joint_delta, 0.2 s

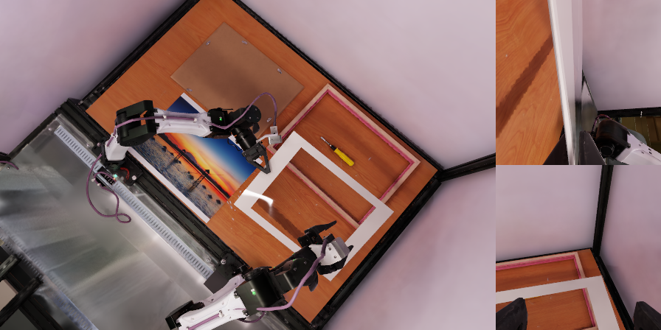R joints -19 49 73 -40 -3 -1, 268 -388 404, 92 -26 -29, -27 -96 0, 62. L joints -37 119 80 8 62 -48, 310 -125 166, -22 -95 -24, -30 -17 94, 3. Camera 110 -227 1357, 14 13 -98, 67 -74 0

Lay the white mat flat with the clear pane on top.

R500500500500500500499 L455486423666520273497
